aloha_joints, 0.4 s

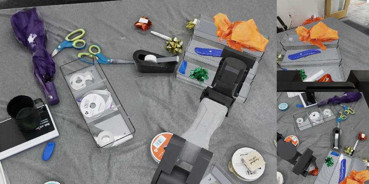R joints -34 141 115 -3 -2 0, 550 -368 118, 74 -46 -49, -54 -84 -1, 33. Camera -27 -23 1091, 50 -5 -86, -10 -100 0
[-0.597, 2.459, 2.000, -0.056, -0.030, -0.007, 0.45]

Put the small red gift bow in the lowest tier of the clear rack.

[-0.606, 2.492, 2.036, -0.047, -0.044, -0.025, 0.44]
